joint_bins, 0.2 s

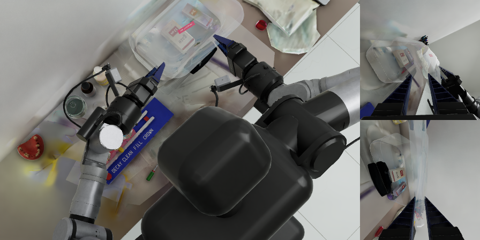R joints 23 -75 36 -133 66 53 -61, 326 -339 203, 95 2 -32, 32 -1 95, 25. L joints -41 26 -53 -84 103 20 94, 388 -166 184, 29 -93 -24, -37 -34 86, 43. Camera 55 67 1439, 14 -13 -98, -69 -72 0

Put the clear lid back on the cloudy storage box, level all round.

115 129 126 136 119 119 127 0 125 120 138 145 136 138 142 0
